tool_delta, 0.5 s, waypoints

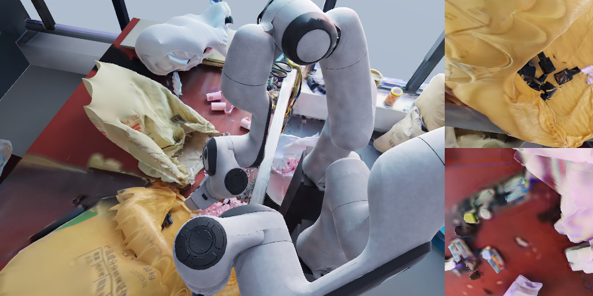R -60 977 470, -35 87 36, -71 0 -71, 27. L -28 690 118, 0 100 1, 19 -1 98, 78. Camera 1002, 0 84 54, 100 0 0

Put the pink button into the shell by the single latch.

R506501511500500500501 L500500500500500500500
